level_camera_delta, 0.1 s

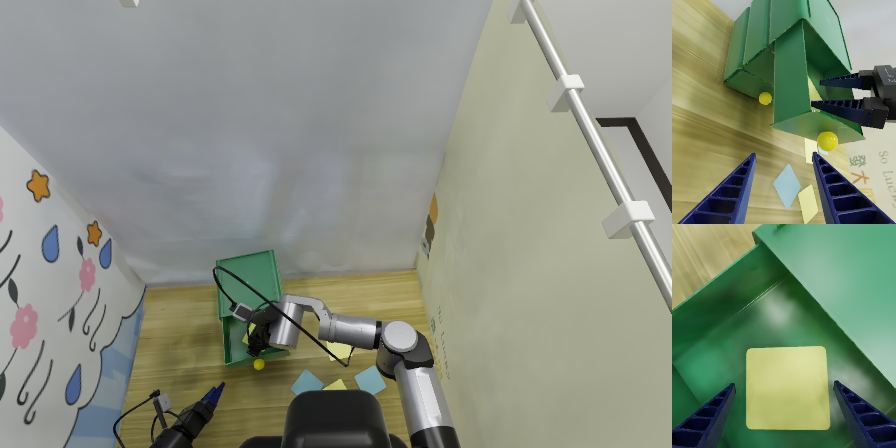R -226 1190 304, -48 87 14, 42 8 90, 86. L -319 1171 149, 32 43 84, 64 -76 14, 51. Camera 1368, 0 87 49, 100 0 0

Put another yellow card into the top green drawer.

R501490498500500500499 L500500500500500500501
